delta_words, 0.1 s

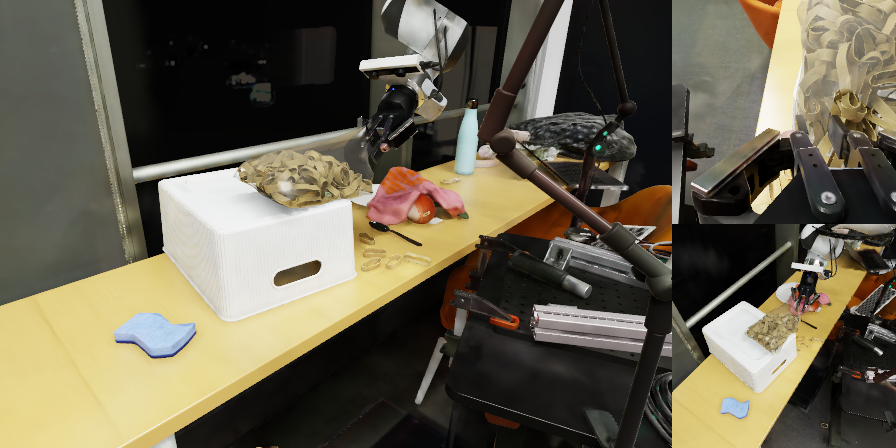R 69 202 861, -46 61 -65, -77 9 63, 25. Camera 430, 0 38 93, 100 0 0

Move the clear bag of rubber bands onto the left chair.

R left 1 down 6 near 1 cw 1 tipleft 1 open 1
